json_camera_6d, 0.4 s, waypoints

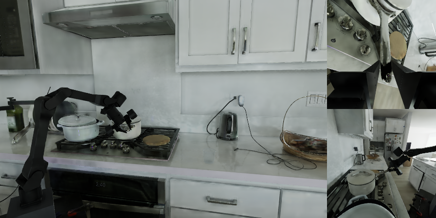R -204 121 1084, 38 67 64, 80 -58 13, 23. Camera 456, -1 -99 -17
{"arm": {"position": [-0.204, 0.121, 1.084], "rotation": [-0.465, -0.463, 0.755, 0.800, -0.584, 0.135], "gripper": 0.023}}

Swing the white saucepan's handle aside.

{"arm": {"position": [-0.179, 0.119, 1.090], "rotation": [-0.542, -0.454, 0.707, 0.774, -0.597, 0.211], "gripper": 0.000}}
